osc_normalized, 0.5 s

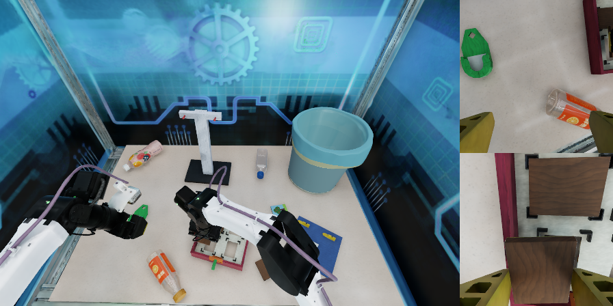R 279 38 65, 11 8 -99, -21 -97 -10, 45. L 256 247 190, 34 -24 -91, -36 -93 11, 76. Camera -42 -63 807, 69 3 -72, 2 -100 -1

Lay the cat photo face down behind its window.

[0.003, 0.005, -0.003, 0.015, -0.013, -0.006, 1.00, 0.000, 0.000, 0.000, 0.000, 0.000, 0.000, -0.62]
